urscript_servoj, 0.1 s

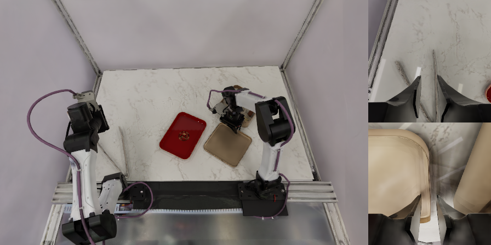R joints 16 113 73 -52 1 -37, 308 -232 15, -2 -1 -100, 82 -58 -1, 22. L joints 15 45 52 -43 -1 0, 237 365 234, 79 21 -58, 26 -97 0, 23. Camera -190 -5 945, 50 4 -86, 0 -100 -4
servoj([0.2838, 1.9666, 1.2780, -0.9094, 0.0190, -0.6499]) # right
rq_move(190) # right
servoj([0.2574, 0.7845, 0.9112, -0.7452, -0.0094, -0.0014]) # left
rq_move(187) # left

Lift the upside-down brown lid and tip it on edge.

servoj([0.2838, 1.9666, 1.2762, -0.9079, 0.0189, -0.6507]) # right
rq_move(191) # right
rq_move(186) # left
